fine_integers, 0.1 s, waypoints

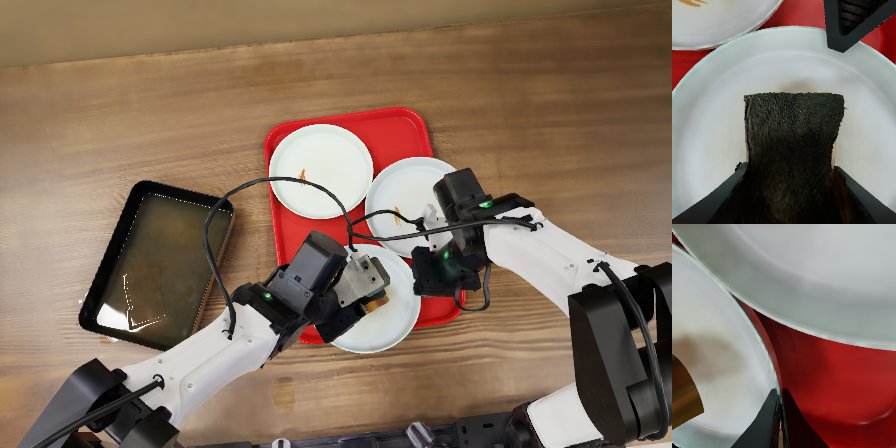R 231 -128 35, -13 37 -92, -3 -93 -37, 3. L 222 -21 52, 16 -52 -84, -89 -44 10, 45. Camera 66 12 861, 33 -2 -94, -10 -99 -1
23131,-12805,3510,-27567,111,1919,294,22194,-2080,5175,23089,-13955,5972,4539

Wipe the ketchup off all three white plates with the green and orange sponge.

23122,-12856,3502,-27572,81,1909,0,21555,-903,3652,23670,-13761,5547,4051
